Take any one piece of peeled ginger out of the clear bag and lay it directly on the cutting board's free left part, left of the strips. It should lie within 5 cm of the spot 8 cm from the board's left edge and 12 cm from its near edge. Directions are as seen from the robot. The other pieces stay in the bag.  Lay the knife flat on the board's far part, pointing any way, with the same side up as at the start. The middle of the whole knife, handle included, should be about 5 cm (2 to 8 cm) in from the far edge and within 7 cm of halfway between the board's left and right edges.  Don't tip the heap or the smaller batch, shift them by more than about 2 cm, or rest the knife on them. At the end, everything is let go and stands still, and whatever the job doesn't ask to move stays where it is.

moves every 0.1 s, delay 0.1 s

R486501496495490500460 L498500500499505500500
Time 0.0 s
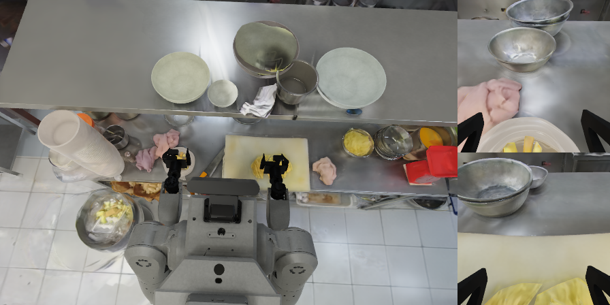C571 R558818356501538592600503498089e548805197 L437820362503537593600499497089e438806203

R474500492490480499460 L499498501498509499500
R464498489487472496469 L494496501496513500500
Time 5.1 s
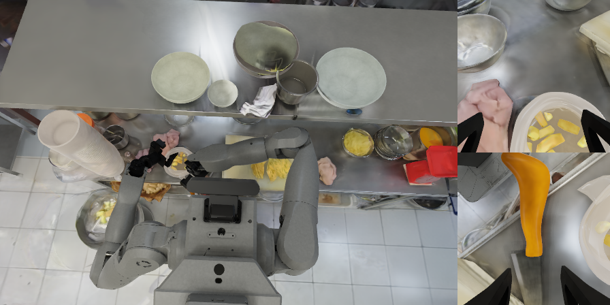C571 R462831332501600501423500564044e567748341 L428817362555556562576499435089e383795220

R504534501499499500500e508536483
R505527497e509537481
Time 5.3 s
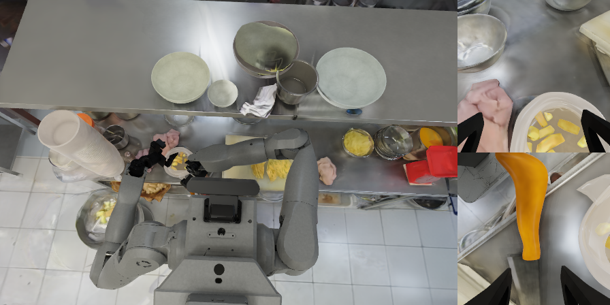C571 R462835333500600501423499563044e567751340 L428817362555556562576499435089e383795220

R504524494
R502520497
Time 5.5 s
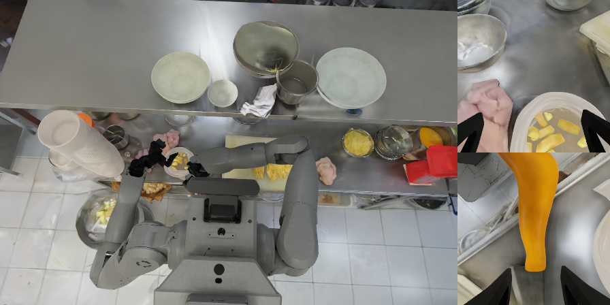C571 R464841332501600500422501563044e568757336 L428817362555556562576499435089e383795220

R500517500e505526484
R499514502e506529482
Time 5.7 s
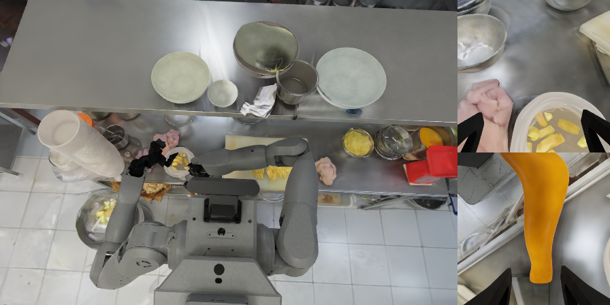C571 R464844332501600500422501563044e569761334 L428817362555556562576499435089e383795220

R500515495
R504516493
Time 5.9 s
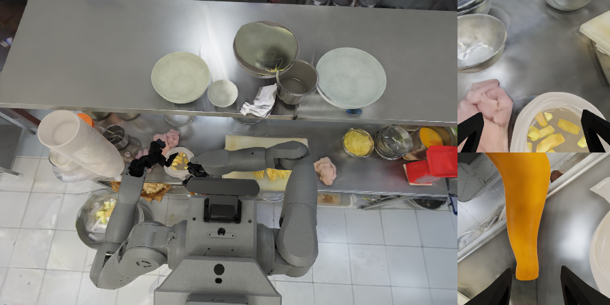C571 R462845333499600502422499563044e569765332 L428817362555556562576499435089e383795220

R503512498e505522484
R501509501e505525481
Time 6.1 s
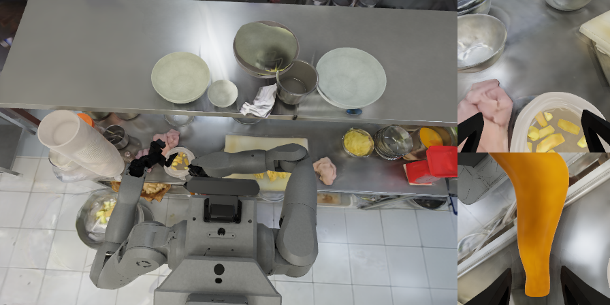C571 R464848332501600500422501562044e569768330 L428817362555556562576499435089e383795220

R500512498
R504514494
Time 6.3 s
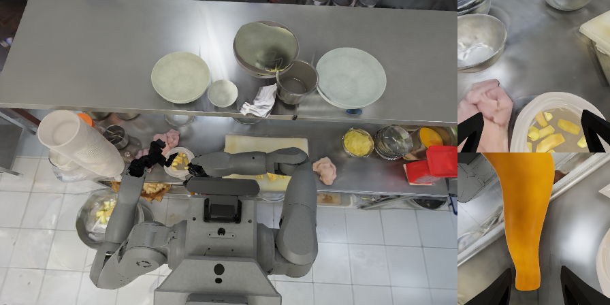C571 R462847334499600502422498563044e570772327 L428817362555556562576499435089e383795220

R504511494e503515488
R504510494e503514488
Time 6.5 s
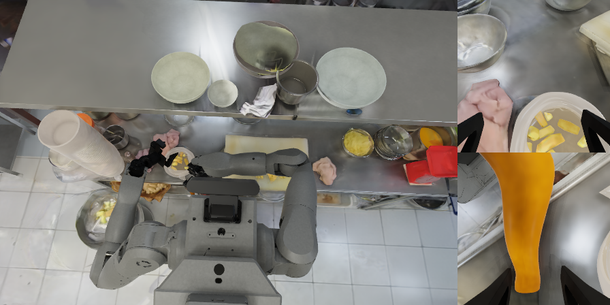C571 R462848334499600501422498563044e570773326 L428817362555556562576499435089e383795220

R504511492
R504510494
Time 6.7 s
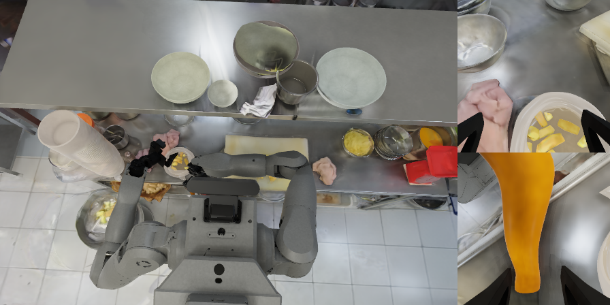C571 R462848334499600501422499563044e570775324 L428817362555556562576499435089e383795220

R504510494
R504510494
R504510494
R504510494
R504510494
R504510494
R504510494
R504510494
R504510494
R503502496500500500507
R502494498500500500507
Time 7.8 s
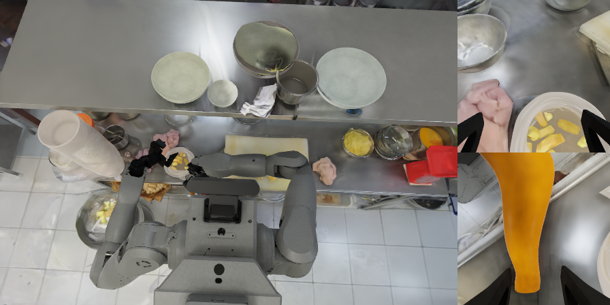C571 R462848334499600502422498563045e570775324 L428817362555556562576499435089e383795220

R505497496499500499505e505511489
R506501496e506516485
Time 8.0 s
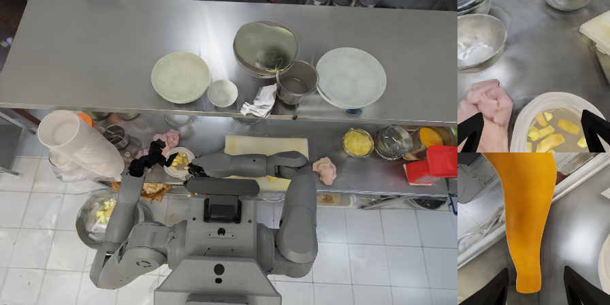C571 R463847333500600501422499563050e571776323 L428817362555556562576499435089e383795220

R503505496
R504510493
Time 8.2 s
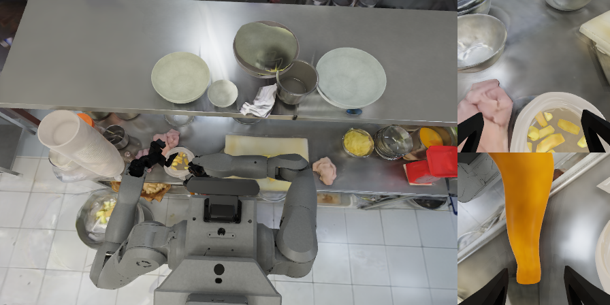C571 R463846334500600502423499563050e571778321 L428817362555556562576499435089e383795220

R502509496
R501509499e500513488
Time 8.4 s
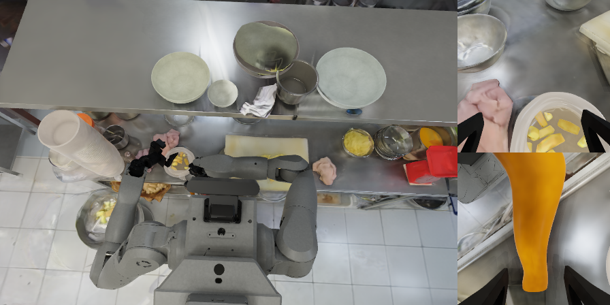C571 R464848333500600501423499563050e572779320 L428817362555556562576499435089e383795220

R500510499e500514487
R501512496
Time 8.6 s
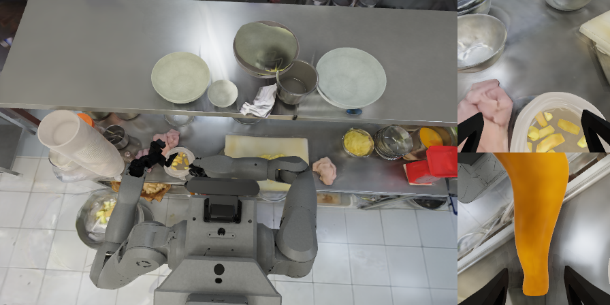C571 R464849332500600501422499563050e571781319 L428817362555556562576499435089e383795220

R501508498
R501503500
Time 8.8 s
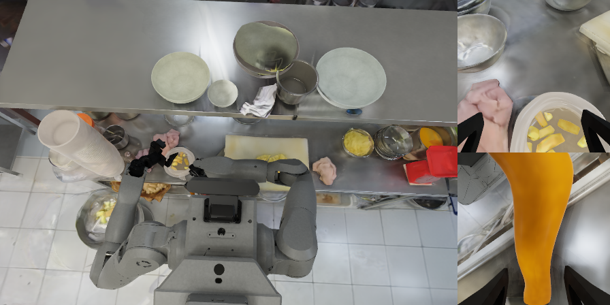C571 R464851332500600500422500563050e571783317 L428817362555556562576499435089e383795220

hold
hold
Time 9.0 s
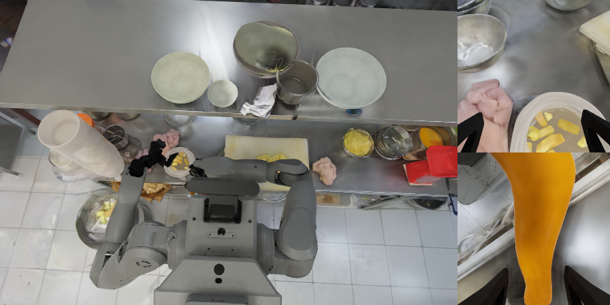C571 R464851332500600500422500563050e571783317 L428817362555556562576499435089e383795220

R500502502500500500460
R501503502500500500460
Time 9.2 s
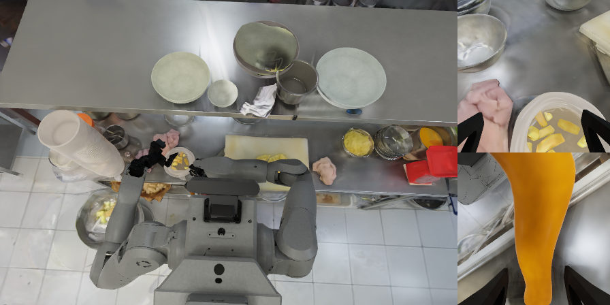C571 R464851332500600500422500563044e571783317 L428817362555556562576499435089e383795220

R501502502500500500462
R501502501500500500469
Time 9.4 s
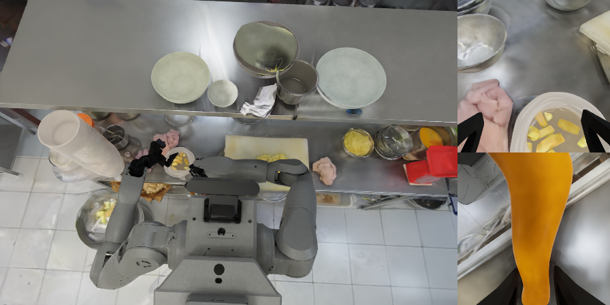C571 R464851332500600500422500563032e571783317 L428817362555556562576499435089e383795220

R501501501500492500469
R501500501500484500469
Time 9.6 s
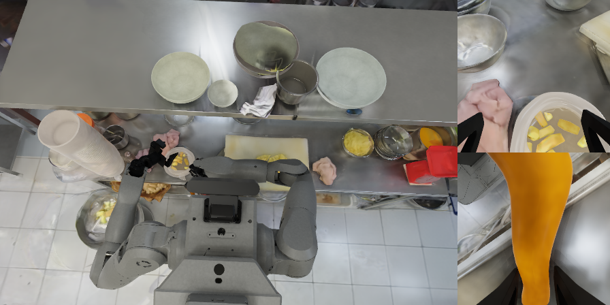C571 R464851332500600500421500561032e571783317 L428817362555556562576499435089e383795220

R502499506501481500490e501498502
R503498511501481499490e501499501
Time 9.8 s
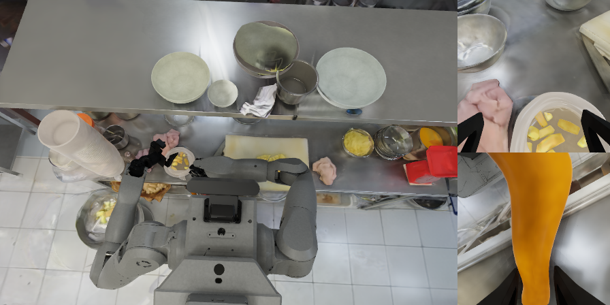C571 R464851332499600500414499551032e571782318 L428817362555556562576499435089e383795220

R506496518500489499490
R508493526
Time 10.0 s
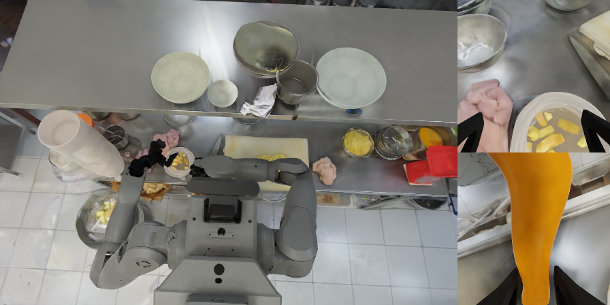C571 R464851333500600499408500539032e572782318 L428817362555556562576499435089e383795220

R510487536
R510481540
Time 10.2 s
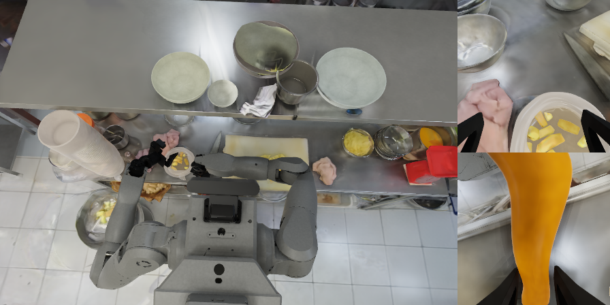C571 R466851338501600499408501538032e572780319 L428817362555556562576499435089e383795220

R507483530
R505467520
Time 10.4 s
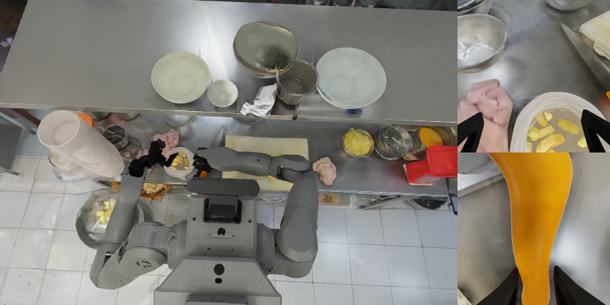C571 R469848345501600500408501539032e574778321 L428817362555556562576499435089e383795220

R503451513
R500438510
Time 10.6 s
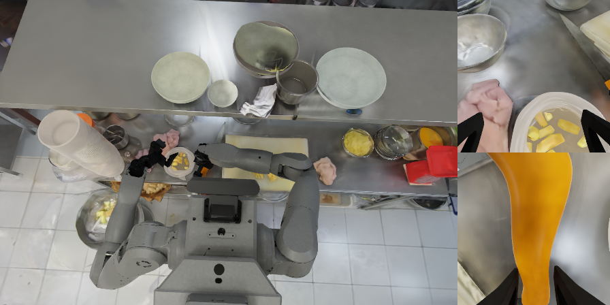C571 R471842347502600499408502539032e575775323 L428817362555556562576499435089e383795220

R498434513502500502490
R499459507
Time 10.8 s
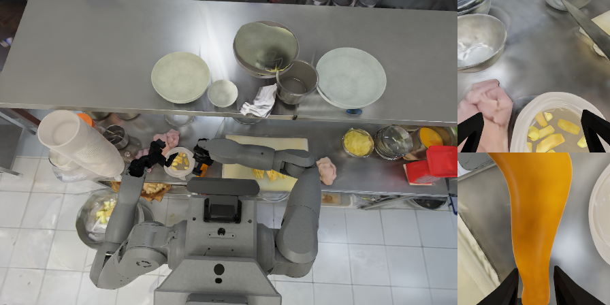C571 R470830349501600499408501539032e576771325 L428817362555556562576499435089e383795220

R500486502e503486509
Re501492505
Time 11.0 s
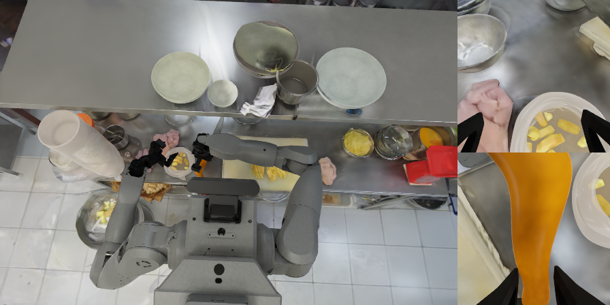C571 R470822351499600501408499538032e577768328 L428817362555556562576499435089e383795220

R502502499
R500497502
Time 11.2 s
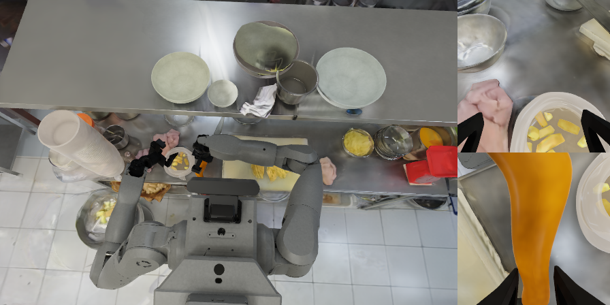C571 R470824350501600500407501538032e577767329 L428817362555556562576499435089e383795220

R499495503
R500498501
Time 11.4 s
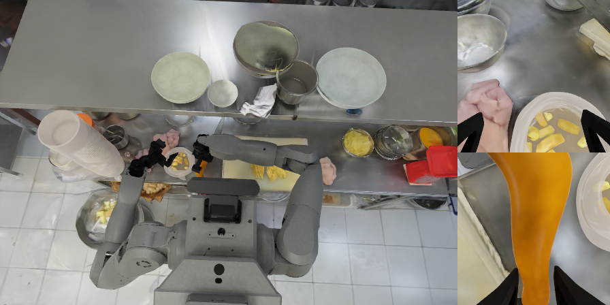C571 R470823350500600500408500538032e577767329 L428817362555556562576499435089e383795220

hold
hold
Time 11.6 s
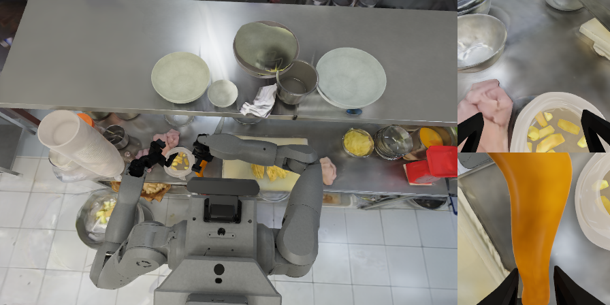C571 R470823351500600500408500539032e577767329 L428817362555556562576499435089e383795220

R509499502501507500490 L502501498497510503460
R517499503501514499490 L505503495493519507460
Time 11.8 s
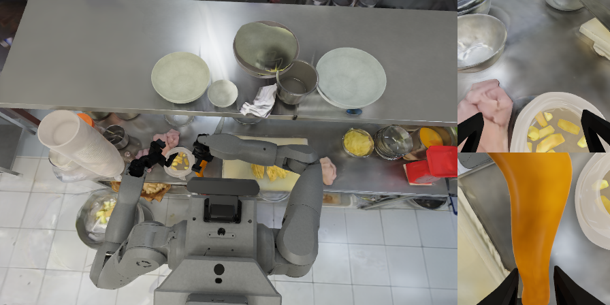C571 R470823350500600500408500540032e577767328 L428818361556556561575498433083e382794221

R527499506501521499490e524489499 L503501497493524511460e447469538
R520501505501514499490e517486503 L497497500496520512471e454470535
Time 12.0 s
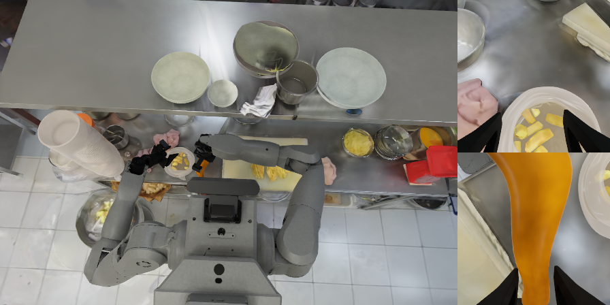C571 R474822351501600500414500551032e580766328 L431819359562561550565496424048e376791225

R522498508502515499490 L499499500496521512487e457469538
R513498505501510500490 L499500499497517510500
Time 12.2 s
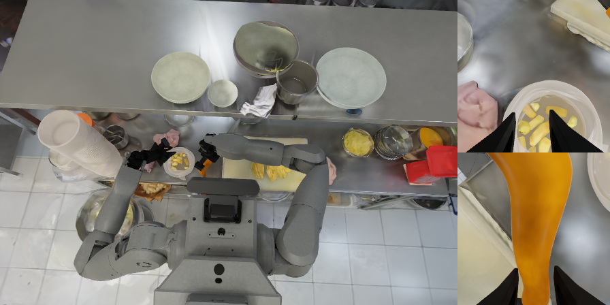C571 R479823352502600501420501560032e584763328 L431819359563566540555498416029e368786232

R520499506501514500490 L500500499498519511500
R516502505500510500490e513490501 L498498501499515509500
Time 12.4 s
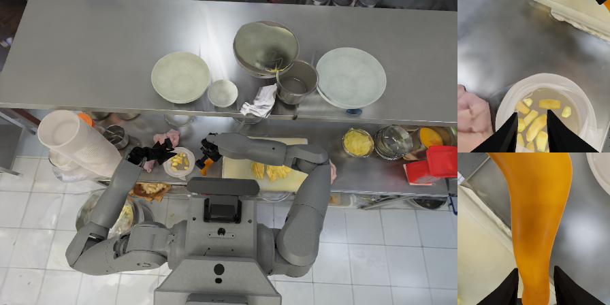C571 R481822353502600502425500566032e587763327 L432820358564571530543499410027e362781239

R524503508500515500490e519489498 L500498501499517509500
R517500509501510499490 L498496503500514508500
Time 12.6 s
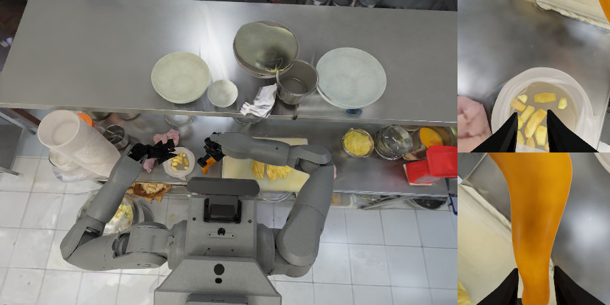C571 R485823354502600502432500573032e590762327 L433820357562575521532500405027e358777245

R525500515500515500490 L501500501501517510500
R519501512500510500490 L500498501502515509500
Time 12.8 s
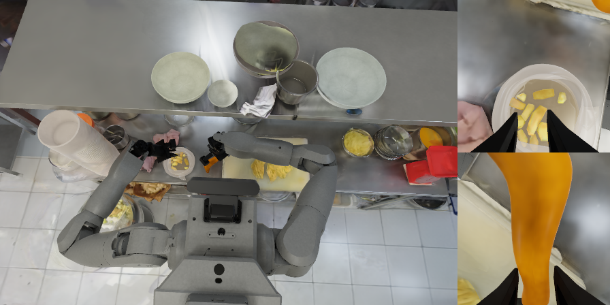C571 R489823355503600502438501578032e593760326 L433821356560579514522500402027e356774250

R529504516500515500490 L500497502502517509500
R521505510500510500490 L499497502501515508500
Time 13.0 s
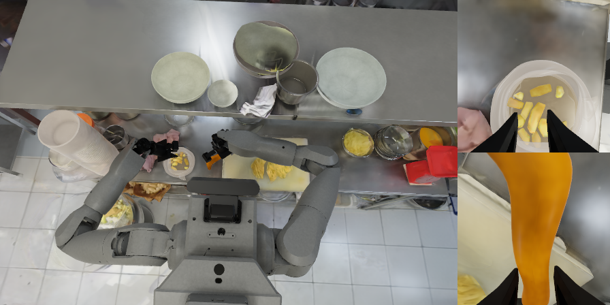C571 R493823358503600502445500583032e596760324 L434822355556582507510502401027e354772254

R531507518499515501490 L500498503503518510500
R523507512499511501490 L500497502504515508500
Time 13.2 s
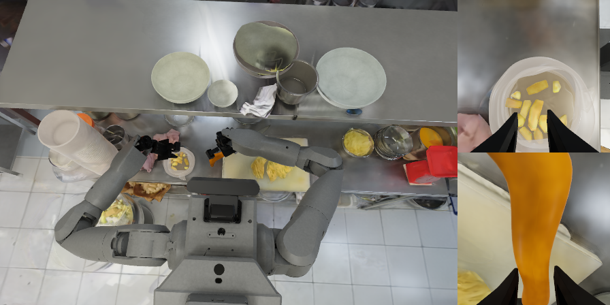C571 R498823361503600502452500588032e599760322 L434822355552585501498503400027e354770258

R532508520499516501490 L502497502505518509500
R523507513499511500490e514499492 L501498501503514508500
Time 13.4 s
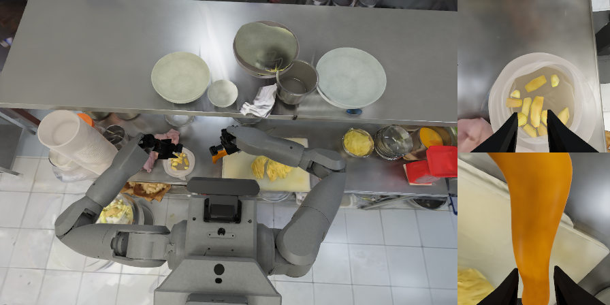C571 R503824364502600501460500591032e602760320 L435822355547588498486505401027e354769262

R532507520500515501490 L504499500505521510500
R543509527500520502490 L506498500508527511500
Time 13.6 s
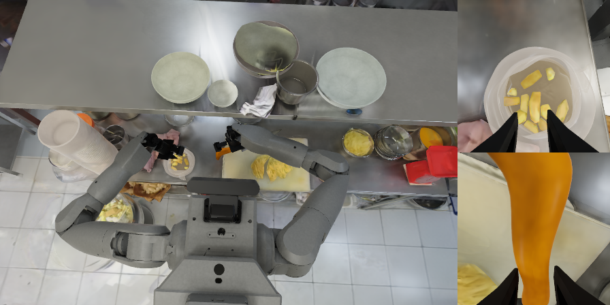C571 R508825367502600500468500595032e605761318 L435823354540591494474505404027e354769266

R550513531499524502490 L507499499511532513500
R555519531499524500490 L510497499512532511500
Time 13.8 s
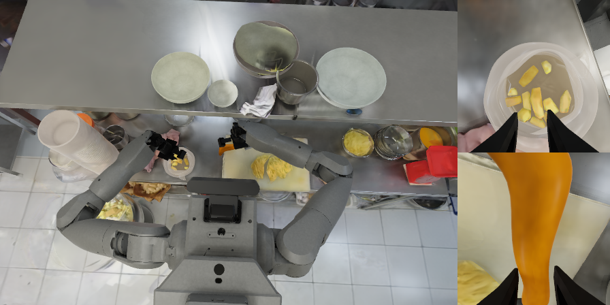C571 R515825372499600500481500598032e608761315 L435824353531595492455508411027e354768269

R540529519499518500490 L509499498513532510500
R526535510499512501490e501523481 L509500498514532508500
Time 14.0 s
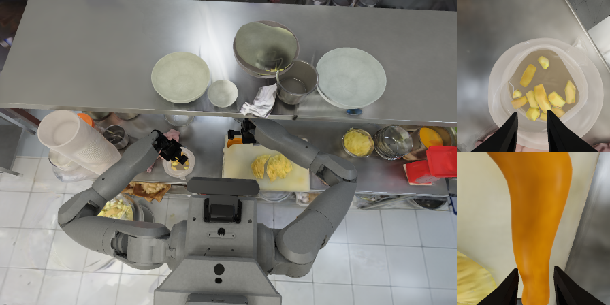C571 R527829379500600501498499600032e611762311 L437824352522597495435510425027e355768272

R509536501498505501490e494525485 L509505497513529506500
R502535495 L509510497512525505500
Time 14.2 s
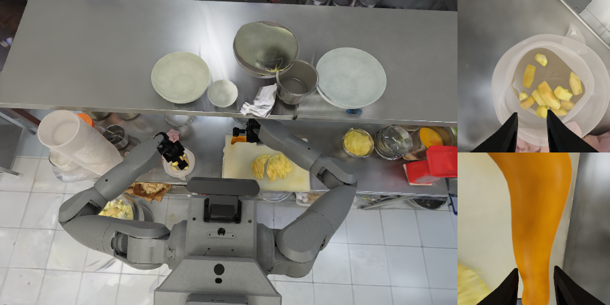C571 R531835382499600501506499600032e612766308 L439825352516599500419513442027e355768272

R497525495 L506519498507515503500e501501500
R496516498 L505524499503507501500e504505500
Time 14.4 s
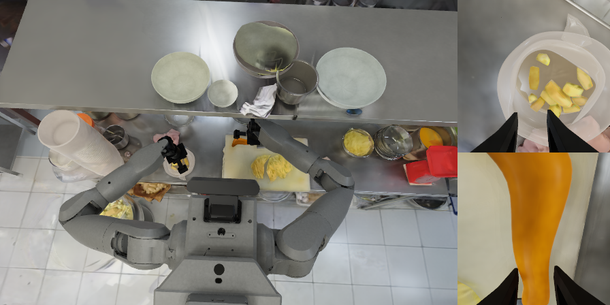C571 R532841380499600499506501600032e610769306 L441827351514599505411515457027e355769272

R498507501 L501516501
R498504500 L499505502
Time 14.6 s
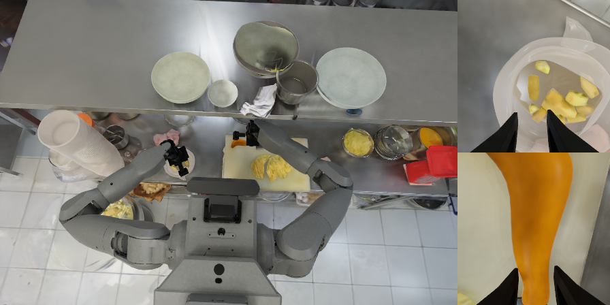C571 R531843380499600500506500600032e610770306 L441832350513599505409514460027e356769272

R499503499
R500502499 L502500500
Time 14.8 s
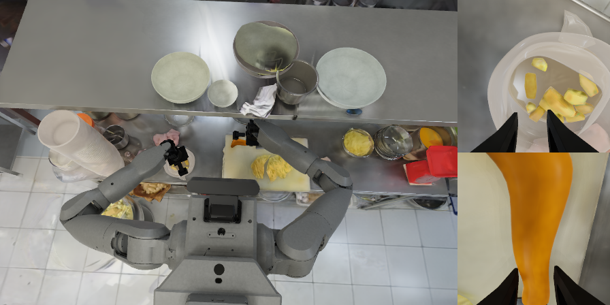C571 R531843381499600500506500600032e609770306 L440833351513599506409514460027e356769272

R500503499 L502500500
R500503499 L502500499
R500503499
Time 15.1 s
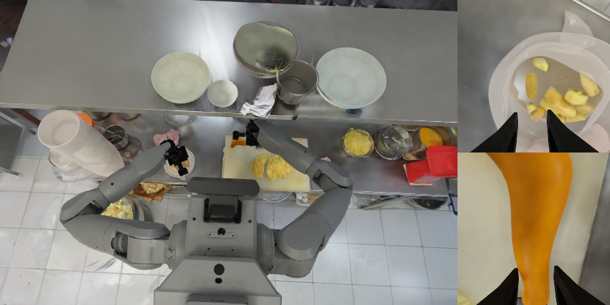C571 R531843381499600500506500600032e609770306 L441833351513599506409514460027e356769272

R499502499
R500502499
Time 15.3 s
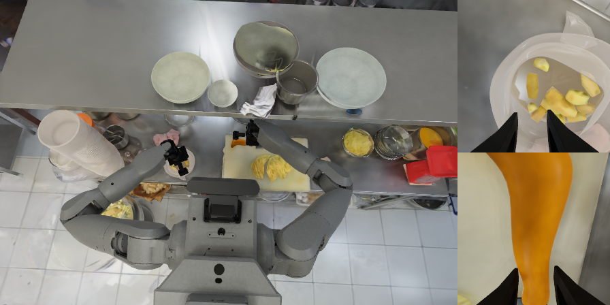C571 R531843381498600500505500600032e609770306 L441832351513599506409514460027e356769272

R500502499
hold
R500501500500500500523 L501505501
R500500500500500500523 L501510502
R500500500500500500521 L502514502
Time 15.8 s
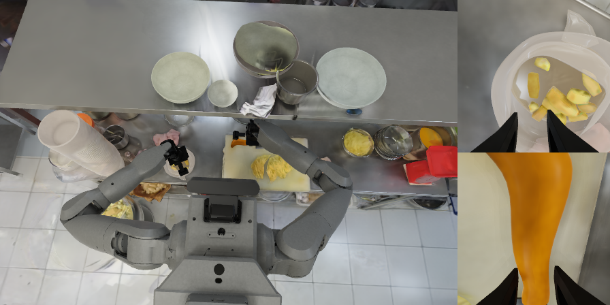C571 R531843381498600500505500600040e609771306 L441833352513599507409515461027e356770272

R500499499499501500505 L501517501
R500484500 L502517499
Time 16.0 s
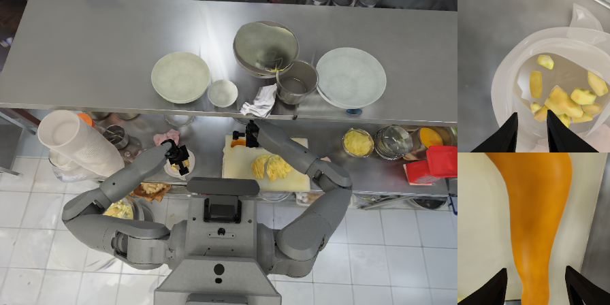C571 R531843381498600501505500600052e609771306 L442835353514599507409515461027e357771272

R500469500 L502515499
R509454503e514486500 L501512499
